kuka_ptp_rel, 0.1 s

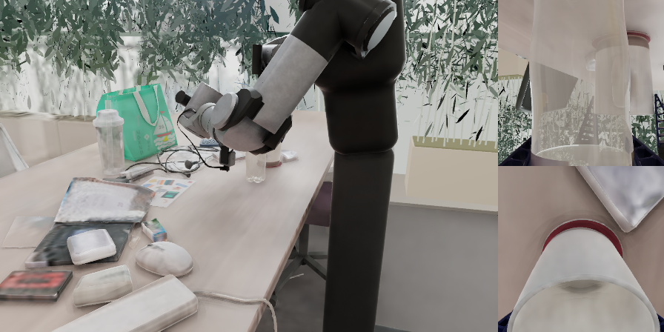R joints -37 -87 50 -119 -78 66 44, 270 -320 94, 0 0 -100, -100 0 0, 89. L joints -42 18 -39 -81 89 68 -18, 265 -153 125, -29 -80 -53, 94 -34 -1, 62. Camera -87 1016 450, 29 -90 -31, -95 -31 0

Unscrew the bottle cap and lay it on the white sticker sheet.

R: PTP_REL {A1 -0.72, A2 -2.01, A3 -1.12, A4 -1.45, A5 -2.54, A6 0.94, A7 -0.05}
R: GRIP(102.9)
L: GRIP(21.0)
